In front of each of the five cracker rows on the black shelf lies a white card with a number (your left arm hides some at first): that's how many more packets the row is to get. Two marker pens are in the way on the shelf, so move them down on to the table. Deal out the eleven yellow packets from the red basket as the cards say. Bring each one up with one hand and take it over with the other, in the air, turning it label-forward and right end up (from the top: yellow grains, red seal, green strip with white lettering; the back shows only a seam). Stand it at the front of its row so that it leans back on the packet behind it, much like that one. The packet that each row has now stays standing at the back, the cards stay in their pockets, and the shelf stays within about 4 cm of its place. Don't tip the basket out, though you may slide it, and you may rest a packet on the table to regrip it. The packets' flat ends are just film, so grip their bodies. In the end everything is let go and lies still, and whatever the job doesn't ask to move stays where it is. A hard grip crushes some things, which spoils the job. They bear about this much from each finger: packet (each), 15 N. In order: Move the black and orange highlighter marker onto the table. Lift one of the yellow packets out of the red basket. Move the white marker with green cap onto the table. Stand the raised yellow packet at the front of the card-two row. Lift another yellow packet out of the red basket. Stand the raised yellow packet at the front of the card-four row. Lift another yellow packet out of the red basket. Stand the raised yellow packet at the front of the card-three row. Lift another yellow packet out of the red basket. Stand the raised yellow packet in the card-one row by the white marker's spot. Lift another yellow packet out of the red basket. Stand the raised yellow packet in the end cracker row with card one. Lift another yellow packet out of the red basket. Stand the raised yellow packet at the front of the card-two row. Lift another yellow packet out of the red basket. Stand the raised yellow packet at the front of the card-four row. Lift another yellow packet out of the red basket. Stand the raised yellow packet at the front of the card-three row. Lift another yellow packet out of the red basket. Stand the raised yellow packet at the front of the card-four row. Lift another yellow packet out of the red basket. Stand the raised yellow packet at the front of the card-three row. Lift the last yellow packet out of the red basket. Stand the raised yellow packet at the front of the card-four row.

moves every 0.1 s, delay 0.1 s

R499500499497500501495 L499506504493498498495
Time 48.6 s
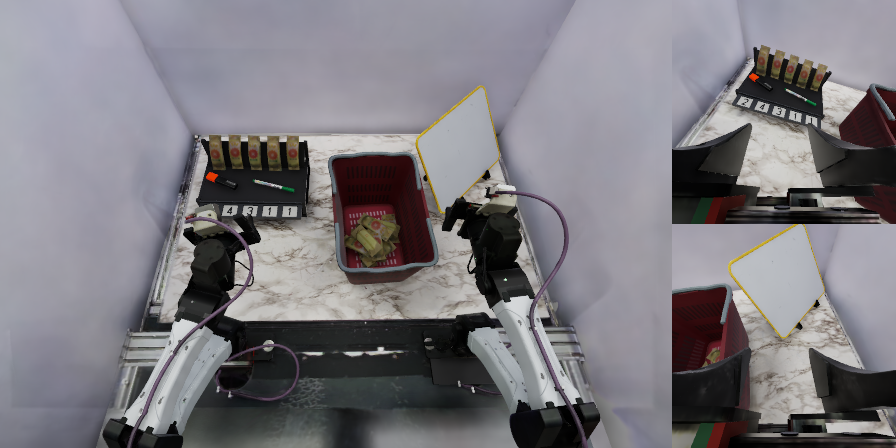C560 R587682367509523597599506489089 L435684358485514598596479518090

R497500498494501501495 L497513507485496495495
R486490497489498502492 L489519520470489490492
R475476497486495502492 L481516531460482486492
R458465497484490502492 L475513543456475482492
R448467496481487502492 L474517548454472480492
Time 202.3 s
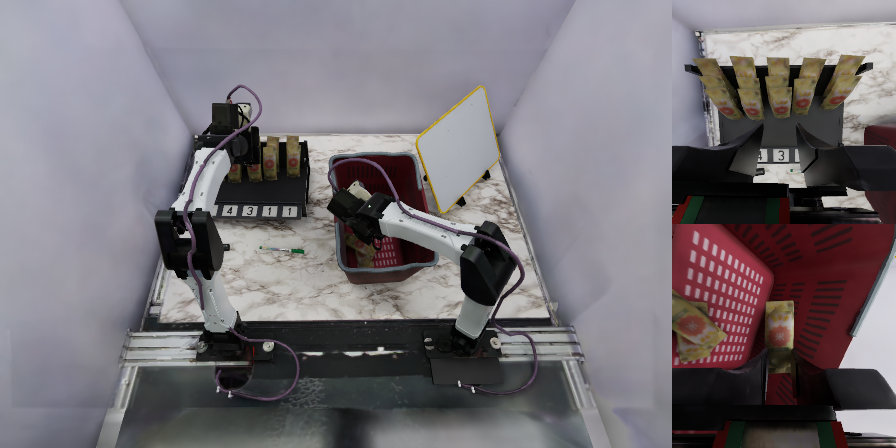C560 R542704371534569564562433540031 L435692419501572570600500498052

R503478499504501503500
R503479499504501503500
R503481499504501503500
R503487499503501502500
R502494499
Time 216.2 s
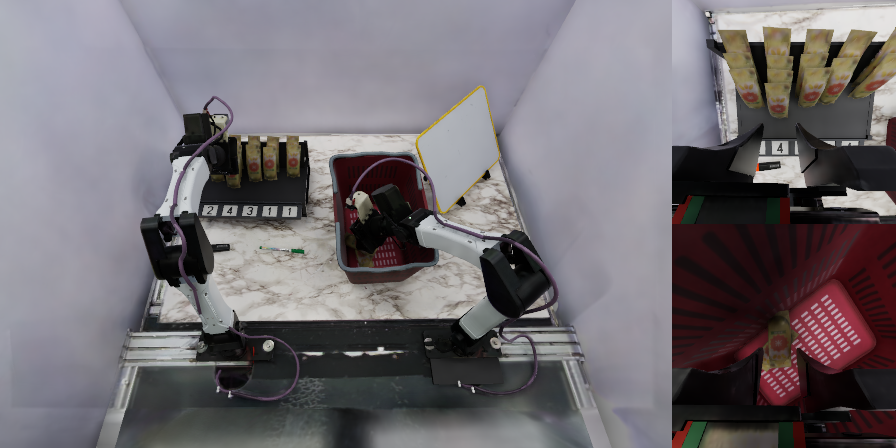C560 R520722367441574532553505584050 L420697412501574567600500498052

R497497501 L500485496
R498498500 L500484497
L500484497
L500484497
L500485497
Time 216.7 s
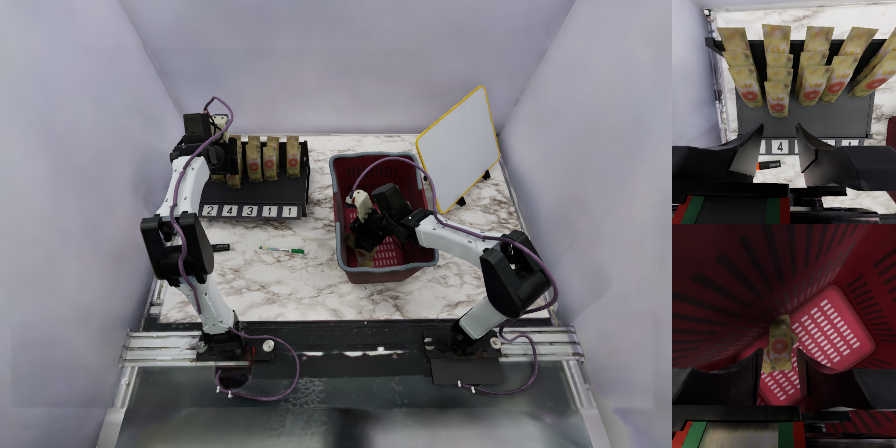C560 R520721367440573533553506584050 L420697412501575566600500498052

L500486498
L500488498
L500492499
L500498500
L500503500
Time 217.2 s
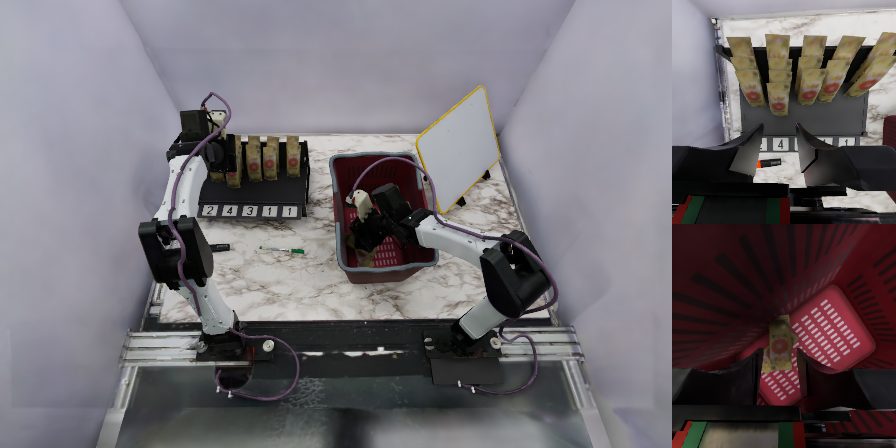C560 R520721367440573533553506584050 L420692411501573568600501498052

L500504500
L501504500
L501504500
L501504500
L501504500
L501504500
L500504500
L500504500
R498502502501500501500 L500504500
R496505503501501502500 L500504500
R494514502 L500504500
R493525501500501503500 L500504500
R496532498499501501500 L500504500
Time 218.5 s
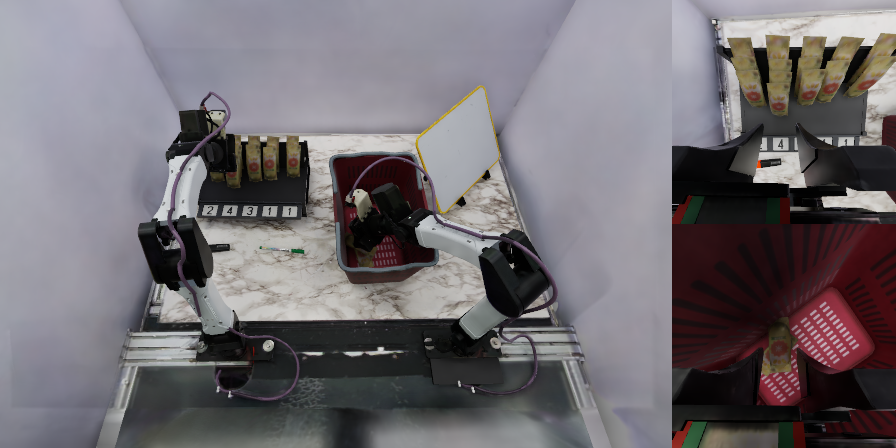C560 R519722368439572534554506584050 L420692411501573569600500498052

R500534495497501500500 L500503500
R500524495498500500495 L500503500
R499514496499500500495 L500503500
R499508497500500501492 L500503500
R499507496500500500492 L500503500
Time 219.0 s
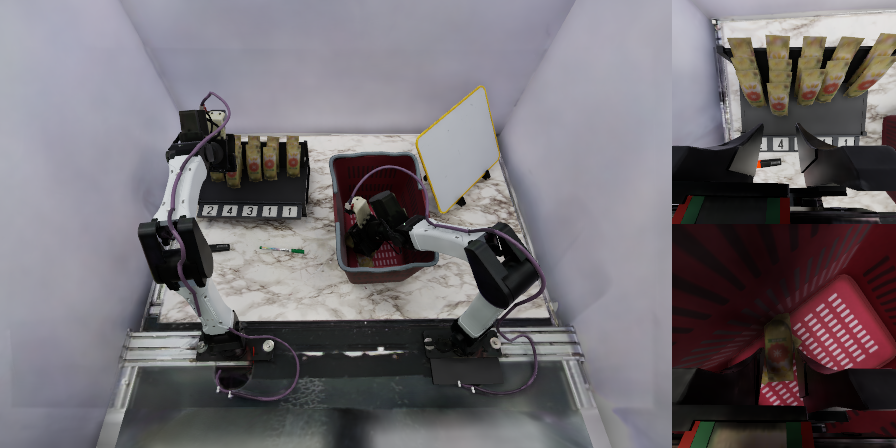C560 R519730367440574532555508583045 L420692411501573569600500498052

R500507496499500500492 L500503500
R500507495499500500492 L500503500
R500508495499500500492 L500503500
R500508495499500500492 L500503500
R500507495499499500492 L500502500
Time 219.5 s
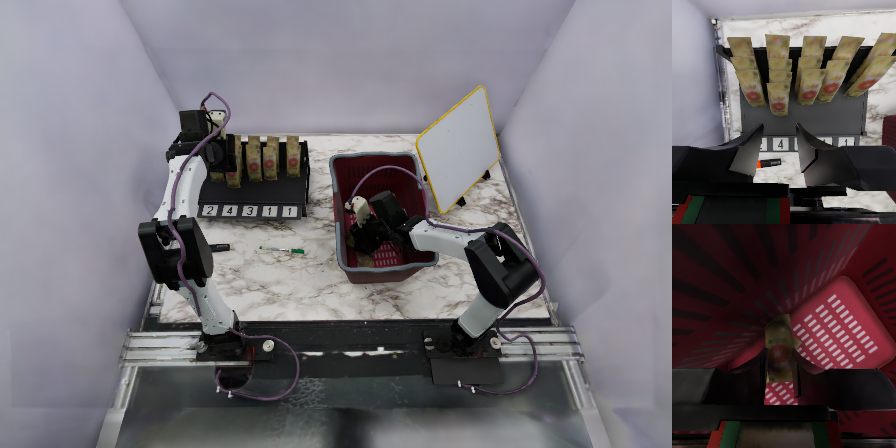C560 R519730368440573533555508583032 L420692411501573568600500498052

R501506495499499499492
R501506495499499499492
R501505495498499499492
R501505495498499499495
R501504496498499499495
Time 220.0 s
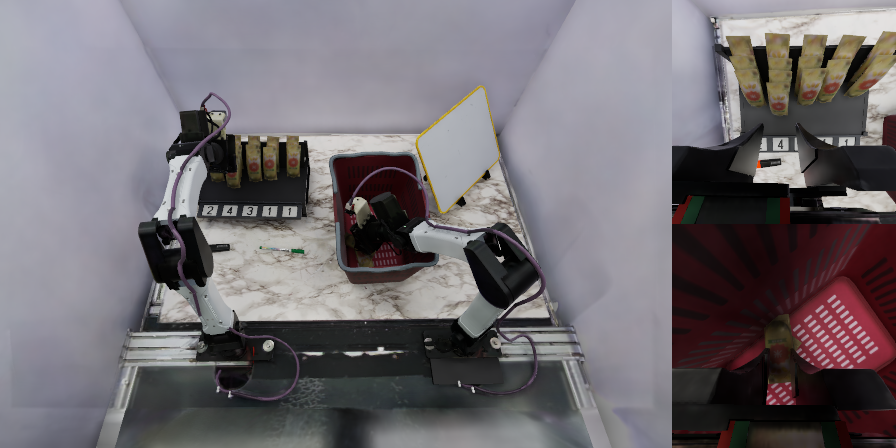C560 R519731368439572533555508583029 L420693411501573568600500498052

R503496497498501498506
R506488499499503496500
R509480505499509496500
R513472511499516497500
R521475524500530498500
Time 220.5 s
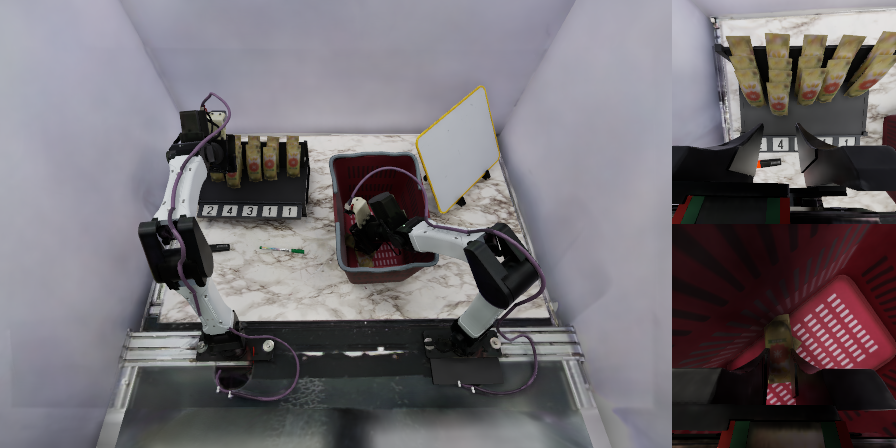C560 R519730367442575533558508581028 L420693411501573568600500498052

R526479538503543500500
R530482544504550500500
R534484547505554499500
R529487545506547500500
R523492542506540500500
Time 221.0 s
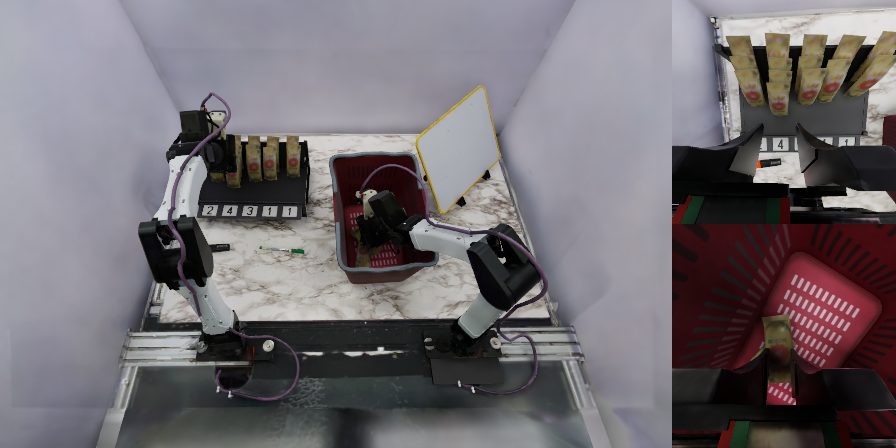C560 R527730374464578552588509547028 L420693411501573568600500498052

R514500532506526501500
R510508526506516500500
R510509520506510499500
R512510515505507497500
R514510510502507496500
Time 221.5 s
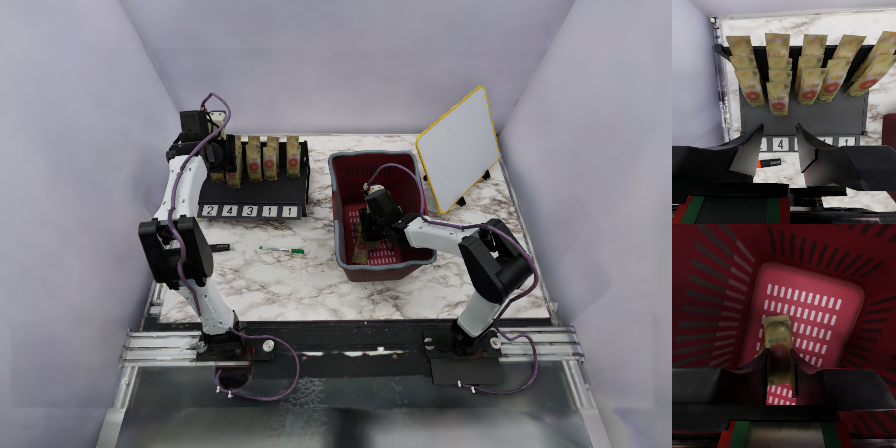C560 R527732378470575559594511533028 L420693411501573568600500498052

R515510507501506495500
R515505506500505495524
R514500506500505495524
R517501499496502493519
R517500494493500492500
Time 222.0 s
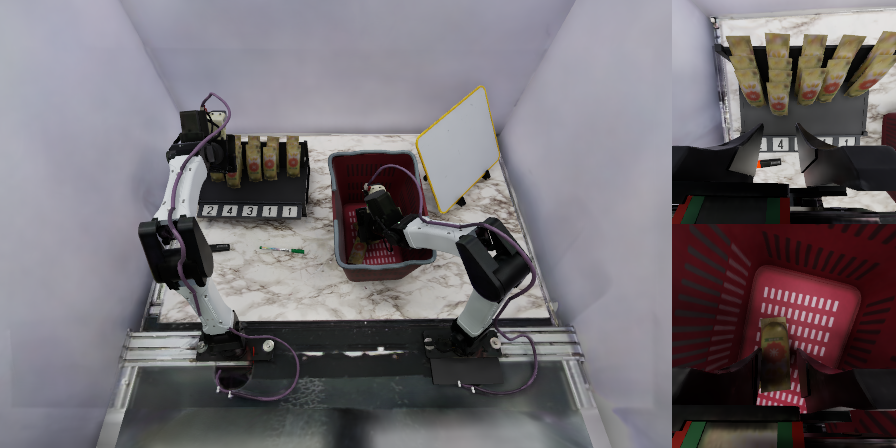C560 R527733379472575560594510532051 L420693411501573568600500498052

R517492495488498489500
R517485496484496485500
R510480509483495484500
R504477522485495485500
R501478527493497491500
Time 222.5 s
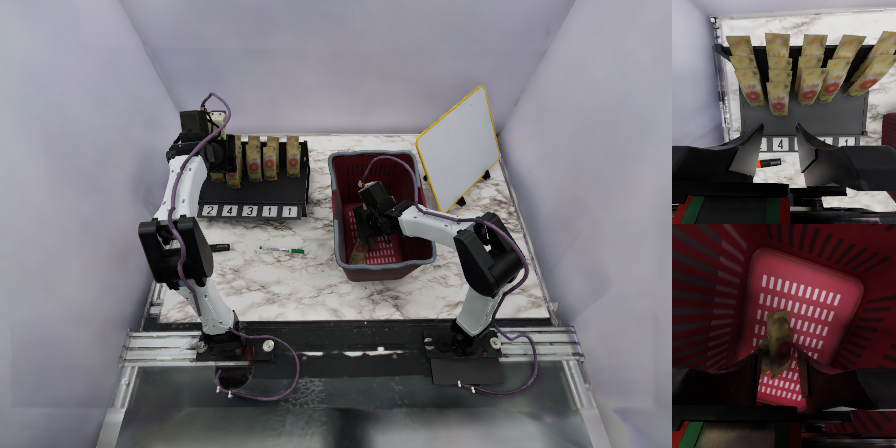C560 R527731379479585547594504535052 L420693411501573568600500498052

R503481524499499496500
R509485513
R509485512
R508484514504501500500
R507484515504501501500
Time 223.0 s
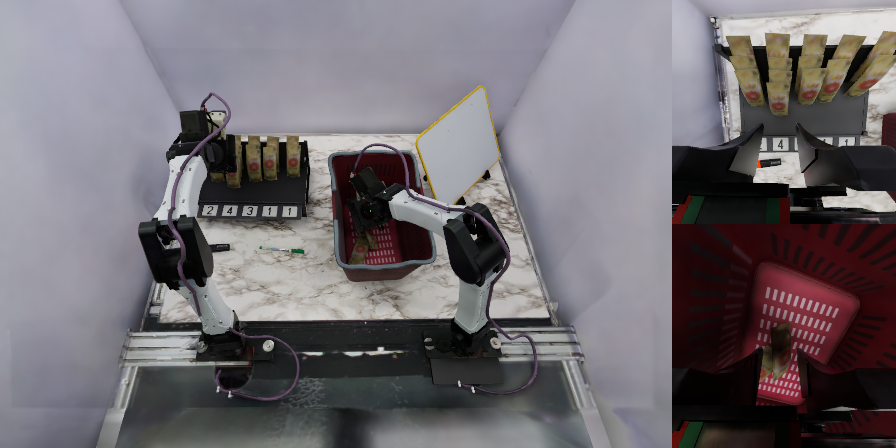C560 R526730382482589541593502537052 L420693411501573568600500498052

R507483516505501501500
R506484515504501501500
R502486511504501501500
R500490505
R499494500
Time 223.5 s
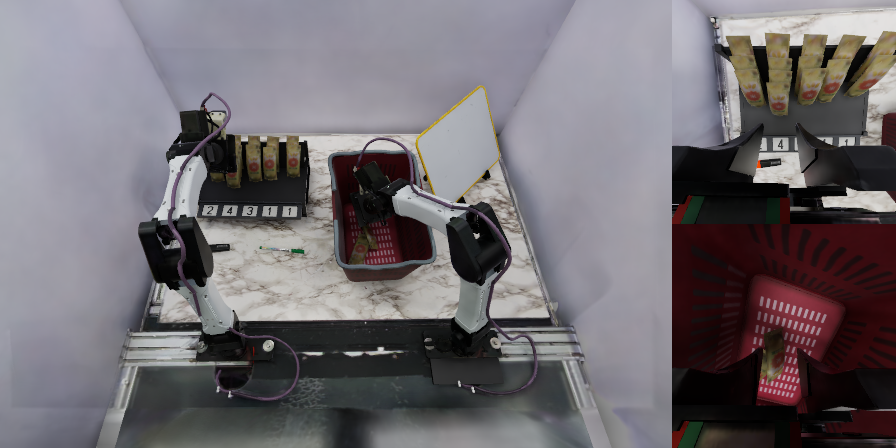C560 R527727386482588544593502536052 L420693411501573568600500498052

R500496499
R500496499
R500496499
R500496499
R500497500
hold
R502502500
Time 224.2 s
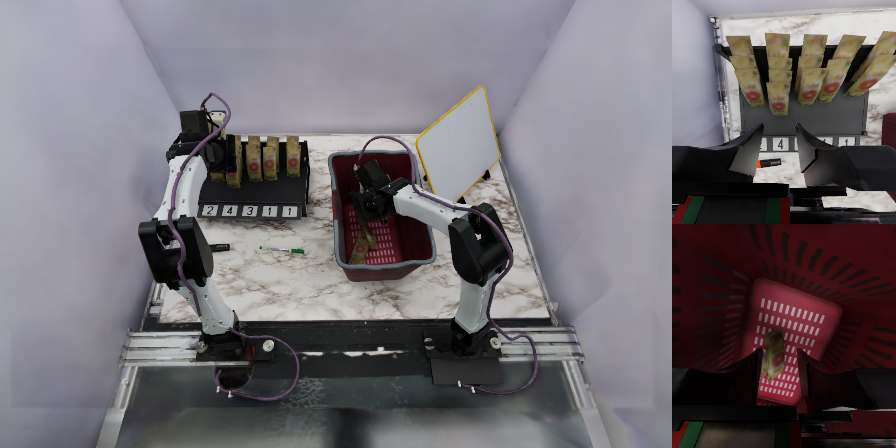C560 R527725386481587545593502536052 L420693411501573568600500498052

R501503499
R501503499
R501503499
R500505495498501494495
R498507492496503488495
R493513495496502488500
R484519500498501491500
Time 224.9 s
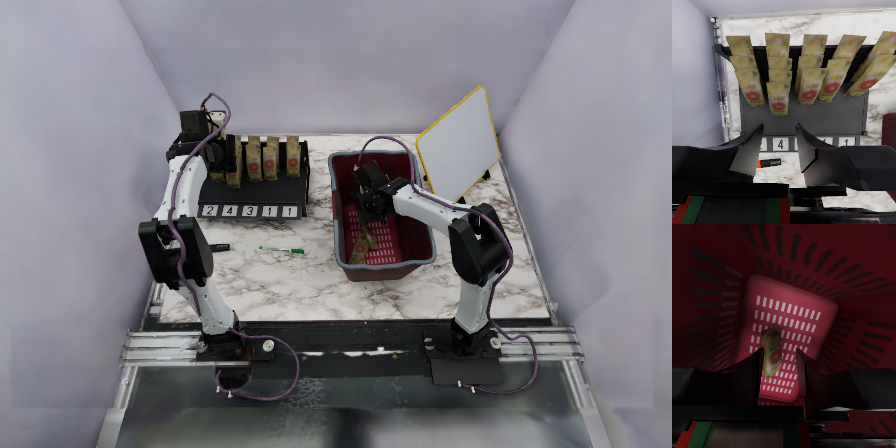C560 R528724386486588545594497535047 L420693411501573568600500498052

R490532501497500494500
R499539500497501496500
R502535501497501498495
R503531500498501499495
R502525500498500498492
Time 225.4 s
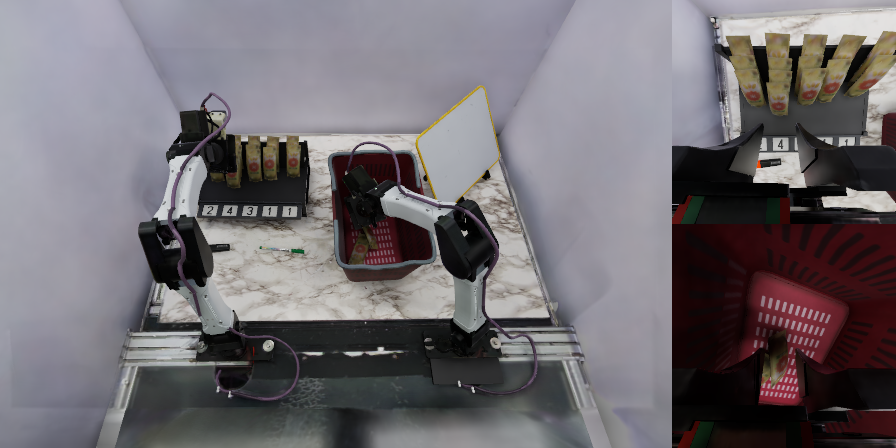C560 R525730385491589544593492536045 L420693411501573568600500498052

R500521499497500498492
R500518499497500498492
R500517499498500499492
R500516499498500499492
R500515500498500499492
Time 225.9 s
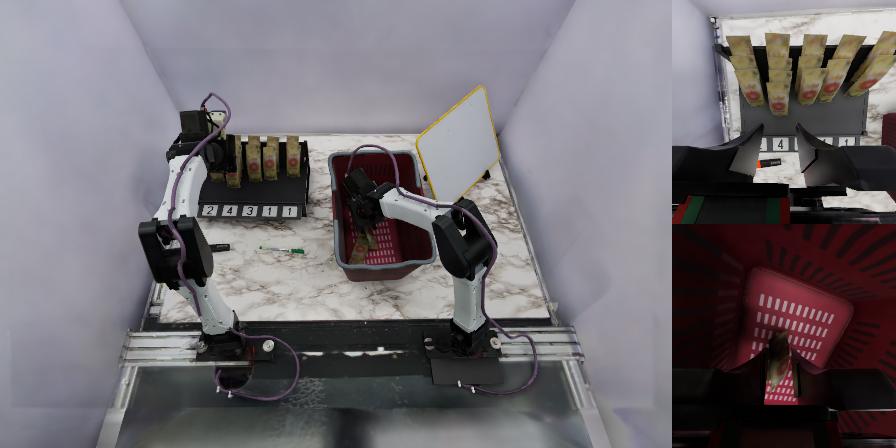C560 R525733385491590543593492536030 L420693411501573568600500498052

R501515499498500499492
R501512498498500499492
R501509498498500499492
R501509498498500499492
R501508498498500499492
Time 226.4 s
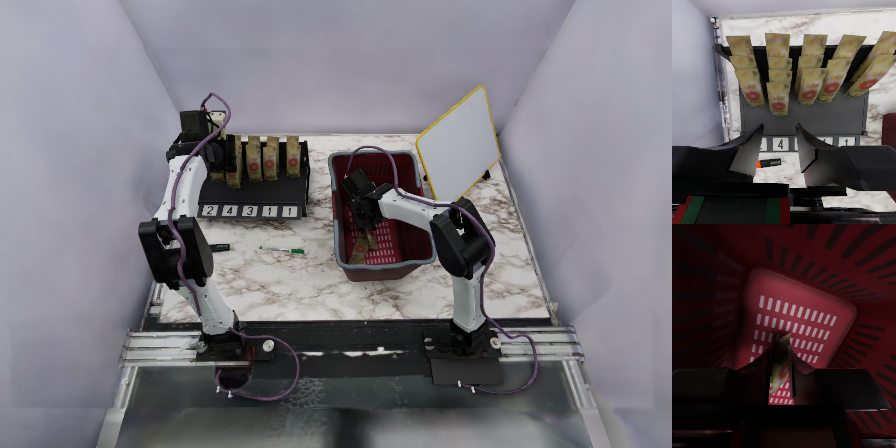C560 R525734385491590543593492536023 L420693411501573568600500498052

R501508498498500499495
R501508498498500499495
R503500497498500499506
R504491496
R508478491496498498500
R512466486495496497500
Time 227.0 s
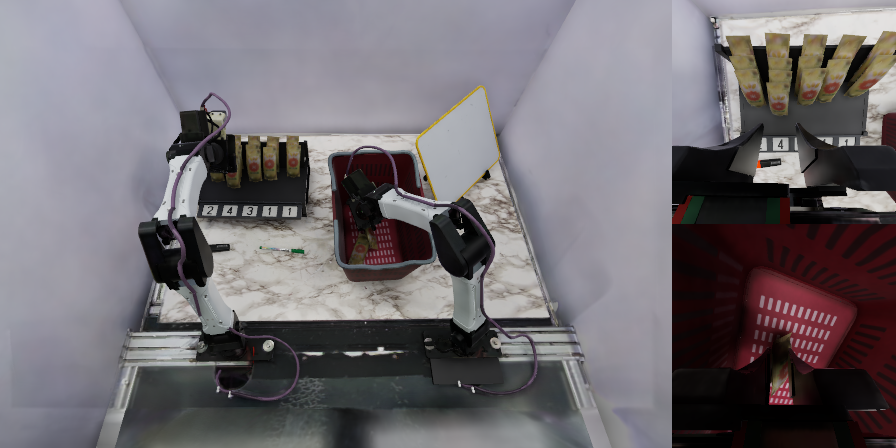C560 R525734385491590543593492536022 L420693411501573568600500498052

R517447479495486494500
R520430473496477493500
R518413468500460489506
R513402469505447487506
R504409468508440484500
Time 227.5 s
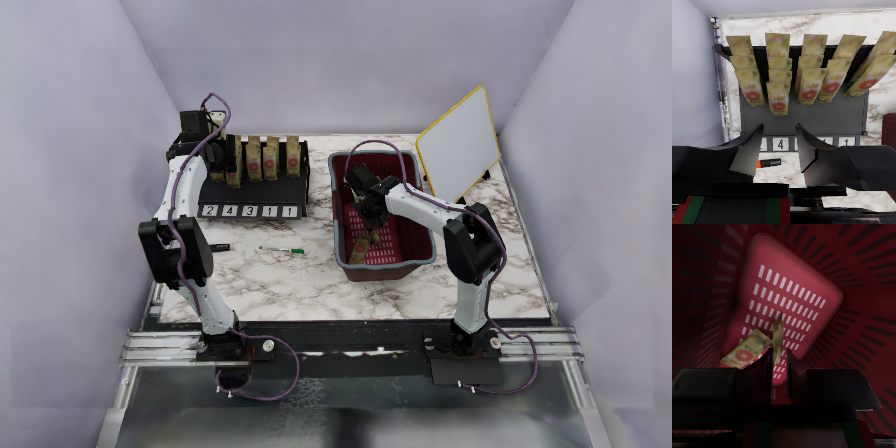C560 R531722379493593536582485555017 L420693411501573568600500498052

R500500500500500500506
R500500500500500500500
R503512505498509502500
R506495500
R500479500504500503500
